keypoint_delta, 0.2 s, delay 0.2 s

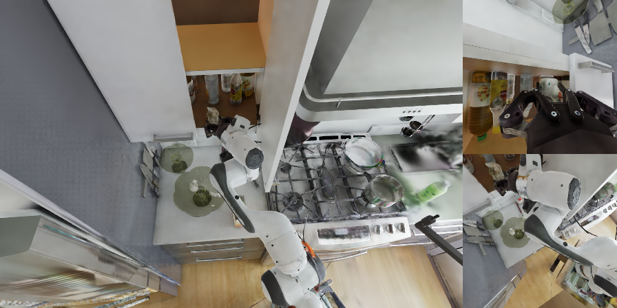R -77 809 693, -44 39 81, -88 1 -48, 48. Camera 1407, 0 84 54, 100 0 0

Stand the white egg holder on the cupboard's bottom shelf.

R477510545458502478529501515
